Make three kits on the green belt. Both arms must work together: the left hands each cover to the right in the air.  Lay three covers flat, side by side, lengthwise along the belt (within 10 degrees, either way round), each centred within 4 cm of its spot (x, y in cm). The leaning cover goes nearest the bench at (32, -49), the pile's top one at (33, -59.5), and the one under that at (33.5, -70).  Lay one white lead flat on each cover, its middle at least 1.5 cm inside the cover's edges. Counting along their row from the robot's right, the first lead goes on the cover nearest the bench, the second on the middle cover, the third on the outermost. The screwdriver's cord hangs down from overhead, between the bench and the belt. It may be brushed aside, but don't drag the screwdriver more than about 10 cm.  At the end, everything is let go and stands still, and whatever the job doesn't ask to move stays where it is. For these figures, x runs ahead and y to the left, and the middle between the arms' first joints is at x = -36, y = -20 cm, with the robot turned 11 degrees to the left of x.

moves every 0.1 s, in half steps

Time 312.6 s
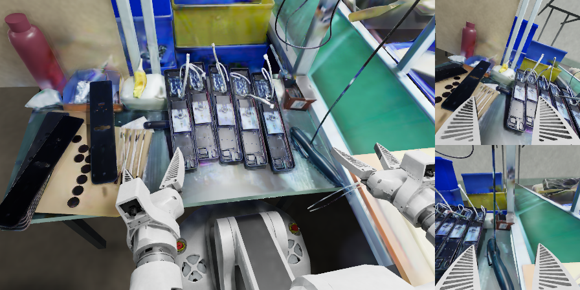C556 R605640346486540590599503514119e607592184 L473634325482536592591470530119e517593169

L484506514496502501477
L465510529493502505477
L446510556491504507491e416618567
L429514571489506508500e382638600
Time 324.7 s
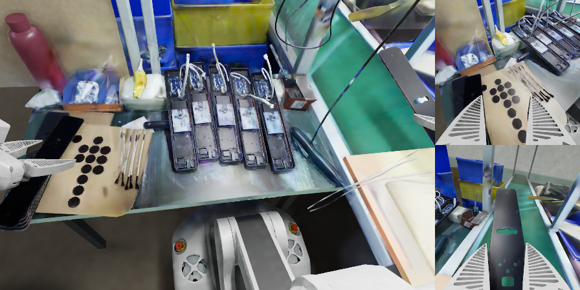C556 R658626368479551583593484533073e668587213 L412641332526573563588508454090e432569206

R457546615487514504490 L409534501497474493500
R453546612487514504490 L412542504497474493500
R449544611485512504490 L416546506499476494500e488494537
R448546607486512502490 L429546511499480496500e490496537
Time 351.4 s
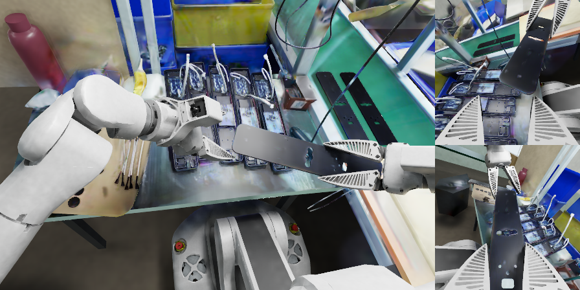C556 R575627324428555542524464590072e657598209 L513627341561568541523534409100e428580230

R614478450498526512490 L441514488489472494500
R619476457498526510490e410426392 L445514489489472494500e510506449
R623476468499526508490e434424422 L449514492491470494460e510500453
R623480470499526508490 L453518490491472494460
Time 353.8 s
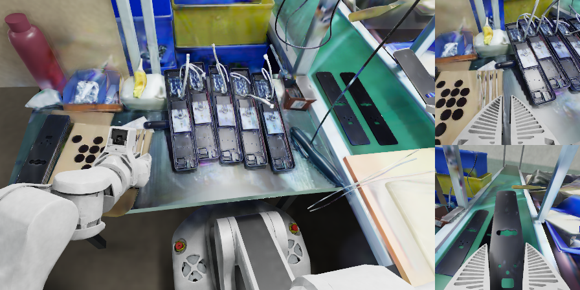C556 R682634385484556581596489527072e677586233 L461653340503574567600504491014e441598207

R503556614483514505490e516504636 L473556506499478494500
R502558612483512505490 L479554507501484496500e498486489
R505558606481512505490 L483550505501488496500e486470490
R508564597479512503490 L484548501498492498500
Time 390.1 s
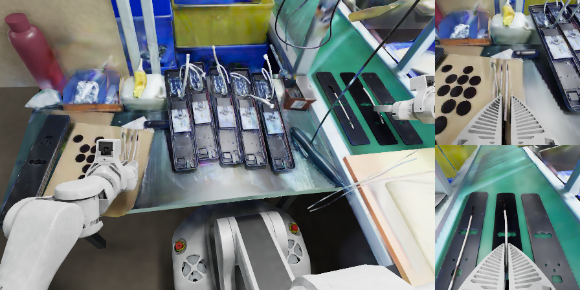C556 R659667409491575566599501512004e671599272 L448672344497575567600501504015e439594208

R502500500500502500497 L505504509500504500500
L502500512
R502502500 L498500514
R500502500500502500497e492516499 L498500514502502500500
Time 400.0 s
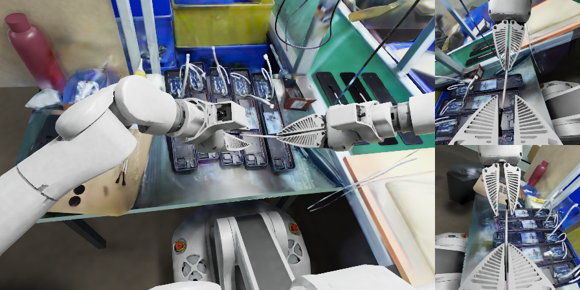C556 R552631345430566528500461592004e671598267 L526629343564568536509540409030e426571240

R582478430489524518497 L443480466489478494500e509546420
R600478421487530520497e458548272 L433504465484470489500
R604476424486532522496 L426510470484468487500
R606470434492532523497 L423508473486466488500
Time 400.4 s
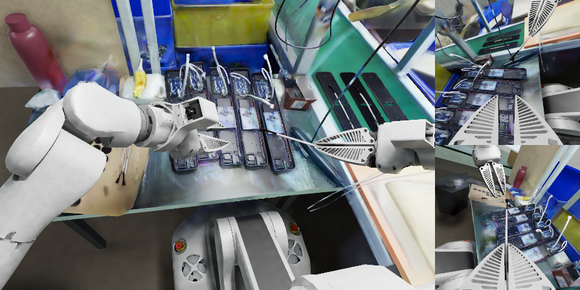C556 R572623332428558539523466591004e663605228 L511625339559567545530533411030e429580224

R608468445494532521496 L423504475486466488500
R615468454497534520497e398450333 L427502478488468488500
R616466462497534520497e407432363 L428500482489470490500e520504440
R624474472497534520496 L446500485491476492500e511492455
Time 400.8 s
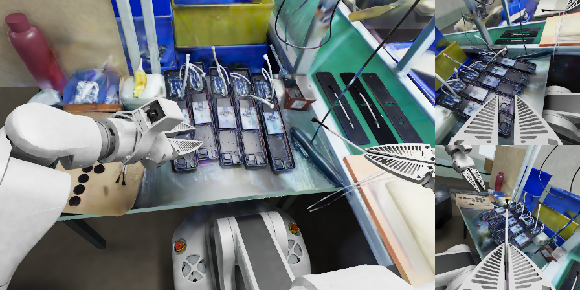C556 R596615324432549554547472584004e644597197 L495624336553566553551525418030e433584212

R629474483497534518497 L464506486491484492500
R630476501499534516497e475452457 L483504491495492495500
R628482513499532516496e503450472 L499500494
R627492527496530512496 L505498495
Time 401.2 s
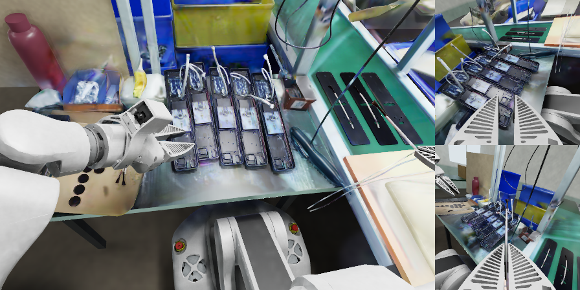C556 R619611324439542567566478572004e638590189 L491625335551567554557521420030e434584209

R623494543494528511496 L505498497e497482491
R614502557494526511497 L505498497e497480491
R608506570494526509497e565500539 L505502497
R598512583492524509496e573500550
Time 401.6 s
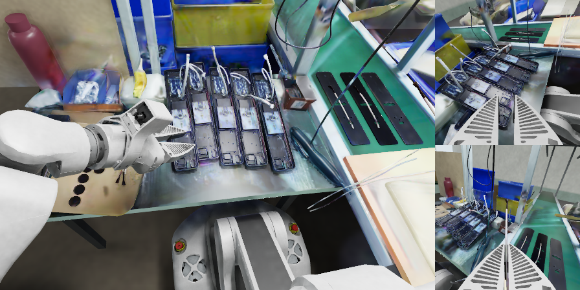C556 R643611335451541577580486558004e648590194 L491625334551567554557521420030e434582208

R589520590490520509497
R579526598489518506496
R571530601489518506497
R560538605487516506497
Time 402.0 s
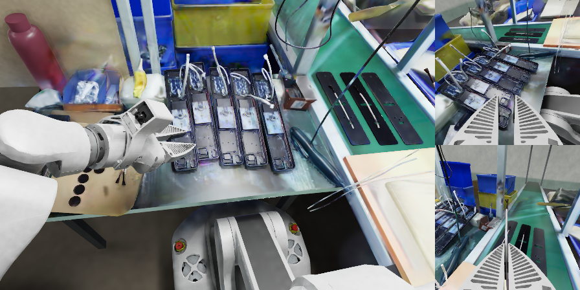C556 R663617356462546580589494545004e664591211 L492624334552567554557521420030e434581208

R555542608487516504496 Le499486494
R549546609485516504497 Le499486494
R545550609483516503496 L500504498
R537556607484514501497
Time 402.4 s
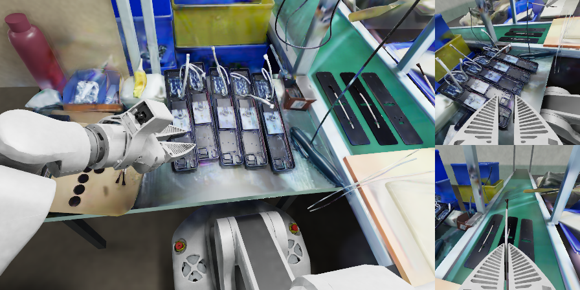C556 R674627375470554579594500535004e673592229 L492624334552567554557521420030e433580208

R533560609484514499497
R531566606482516499497
R527568604482516497497
R525572597481516495497
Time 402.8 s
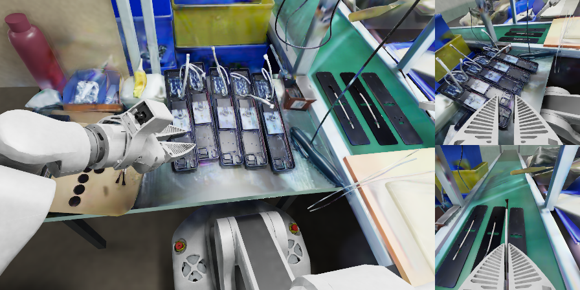C556 R681648397480567572597505522004e677589255 L492624334552566554557521420030e433580208

R523572593481516493497
R518558576487514490497e490488598
R517534570496510489497e486506575
R502520549
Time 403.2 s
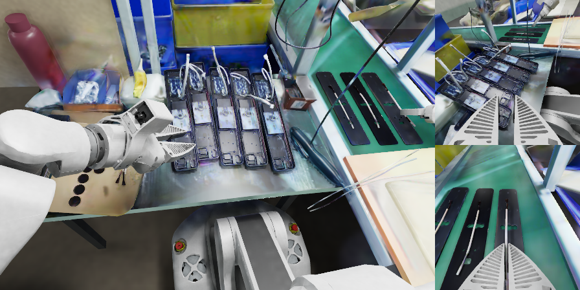C556 R683666405489576564599502514004e676588271 L492624334552566554557521420030e433580208

R504504537506502499497 Le499490494
R499506516 Le499490494
R501498508e491520503 L500504498
R501494506e491518503
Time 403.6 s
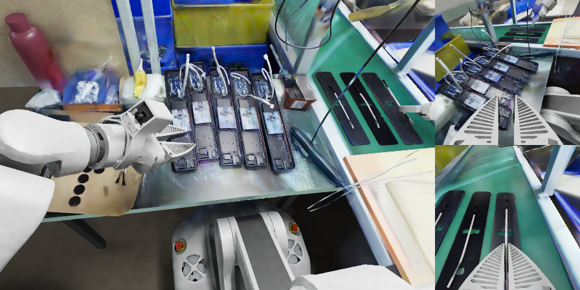C556 R684667410491574566599500514004e675590273 L492624334552566554557521420030e433579208

R494500501
hold
hold
hold
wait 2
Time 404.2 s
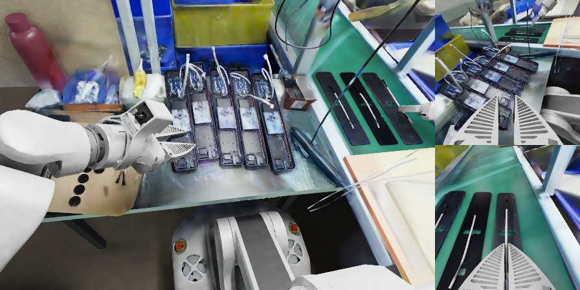C556 R684667410490574566599501514004e674591274 L492625334552566554557521420030e433578207

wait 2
R500504500500502500497
R502508500500504500497
R502508500
R498510500e488528502
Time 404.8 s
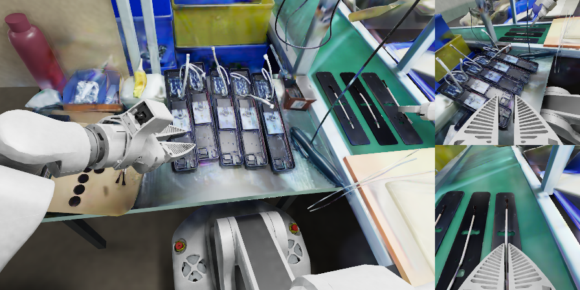C556 R684668410492574566599500512004e674593274 L492625334552566554557521420030e433578207

R498512500e486532502
R494510501
R498510502
R500512500
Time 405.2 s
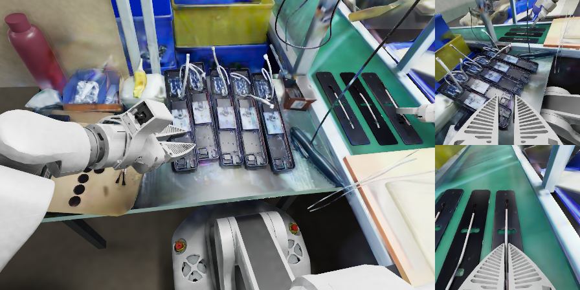C556 R683670410491575566599501512004e672596274 L492625334552566554557521420030e433578207

R502510500
R502504502e492514501
Re494512501
hold
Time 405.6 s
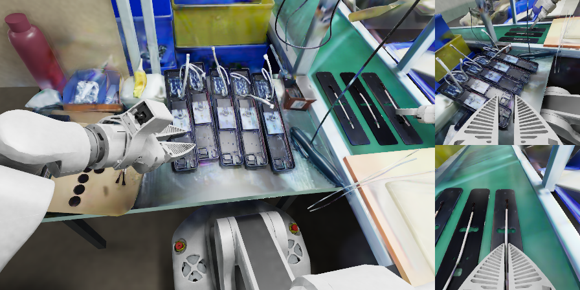C556 R684671410492574566599501512004e671598274 L492625334552566554557521420030e433578207

hold
hold
R500502500500502500523
R500502500500502500523
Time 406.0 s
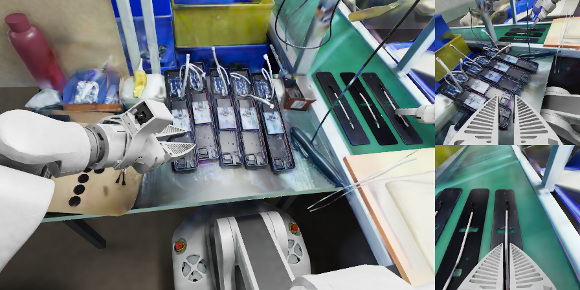C556 R684671410492574566599500511016e671598274 L492625334552566554557521420030e433578207

R498500500500500500516
hold
hold
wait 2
R500482498
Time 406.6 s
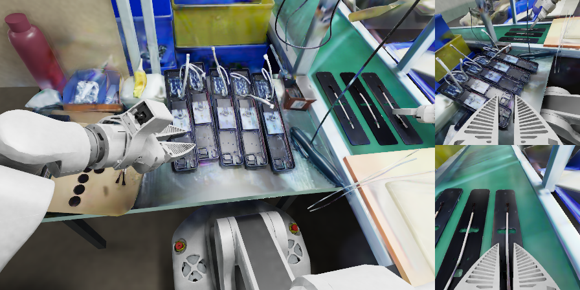C556 R683670410492574567599501511025e671598274 L492625334552566554557521420030e433578207

R500462498
R500448490
R499444484500498500500
R494438465500494500500e508494473
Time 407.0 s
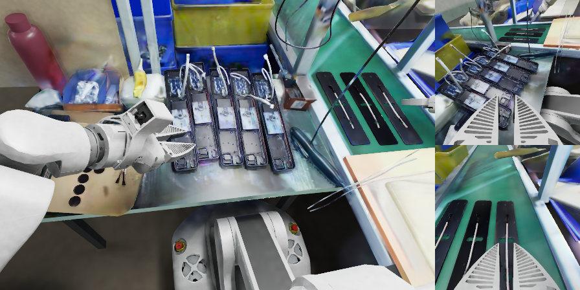C556 R683655410491572568599501512025e673594272 L492625334552566554557521420030e433578207

R490434450502492500500e508498461
R487444443500494500500
R487456441498492500500
R491466454500494500500
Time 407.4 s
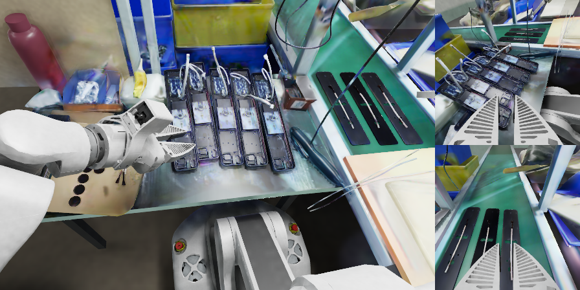C556 R681640401487570570598501517025e675593265 L492625334552566554557521420030e433578207

R496480465
R497496479
R499506492
R503506496
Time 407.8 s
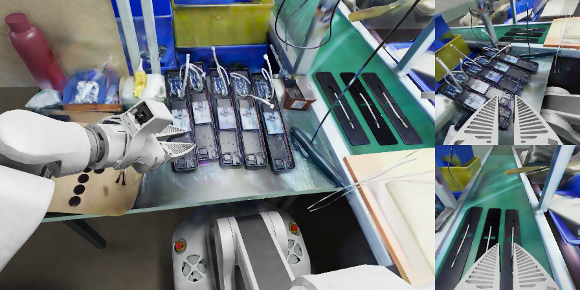C556 R681637398487570570598501518025e676593263 L492625334552566554557521420030e433578207

R503506496
R502506498
R502504498
hold
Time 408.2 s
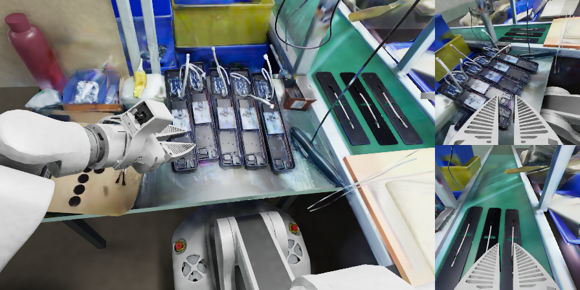C556 R681638398487570570598501518025e676593263 L492625334552566554557521420030e433578207

hold
hold
hold
hold
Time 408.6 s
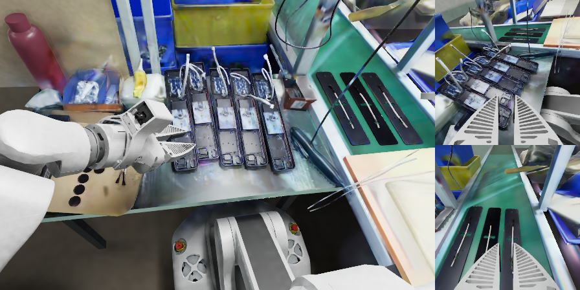C556 R681638398487571570598501518025e676593263 L492625334552566554557521420030e433578207

hold
hold
hold
hold
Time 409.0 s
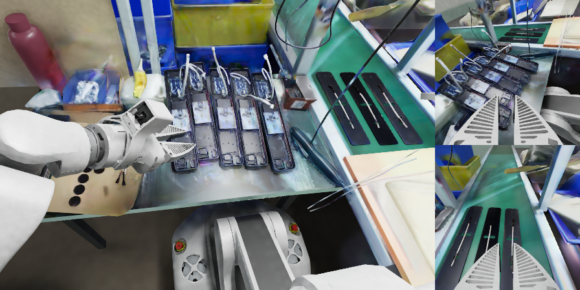C556 R681638398487571570598501518025e676593263 L492625334552566554557521420030e433578207

done
